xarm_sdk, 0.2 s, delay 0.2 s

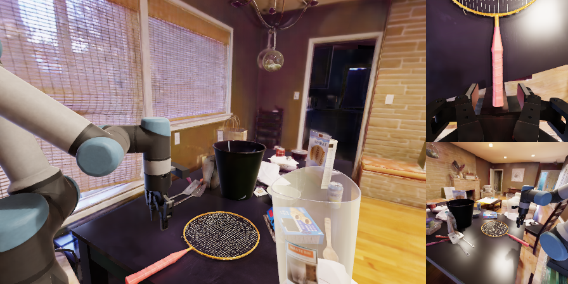R 308 -43 171, 0 1 -100, -7 -100 -1, 51. Camera -6 -563 545, 70 68 -22, 70 -71 2
arm.set_servo_cartesian([307.8, -42.6, 170.7, -179.7, 0.0, -4.2])
arm.set_gripper_position(507)

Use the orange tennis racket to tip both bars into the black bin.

arm.set_servo_cartesian([306.7, -42.3, 176.8, -179.8, 0.0, -4.0])
arm.set_gripper_position(506)
